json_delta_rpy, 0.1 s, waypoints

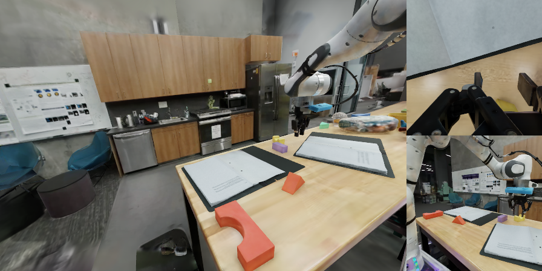R 494 -374 81, 0 4 -100, 11 99 4, 45. Camera 152 499 369, 81 -51 -30, -56 -82 -10

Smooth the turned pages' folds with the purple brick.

{"arm": {"position": {"x": 6.8, "y": 35.2, "z": 3.3}, "rotation": {"roll": -1.8, "pitch": 0.0, "yaw": -3.1}, "grip": 0.54}}
